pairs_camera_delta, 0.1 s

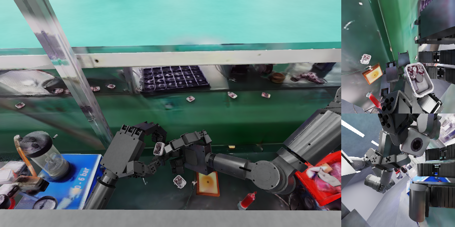R -24 127 520, -90 -5 -43, 40 -50 -77, 37, tips -58 -66 137, -73 -123 140, -37 -115 122, -6 -90 64. L -40 116 523, 69 39 61, 3 -86 51, 32, tips -57 88 123, -64 135 124, -35 144 124, -11 105 32. Base. Camera 755, 0 -66 -75

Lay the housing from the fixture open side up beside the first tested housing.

R: position x=+1 y=+2 z=+1 rotation rx=+0.3 ry=+0.0 rz=-0.6 grip=-2 thumb thumb_x=+0 thumb_y=+0 thumb_z=+0 index index_x=+0 index_y=+1 index_z=+0 ring ring_x=+0 ring_y=+0 ring_z=+0 | L: position x=+0 y=+0 z=+0 rotation rx=-0.1 ry=+0.1 rz=-0.2 grip=-2 thumb thumb_x=+0 thumb_y=+0 thumb_z=+0 index index_x=+0 index_y=+0 index_z=+0 middle middle_x=+0 middle_y=+0 middle_z=+0 ring ring_x=+0 ring_y=+0 ring_z=+0 | base forward=+0 left=+0 turn_left=+0.0
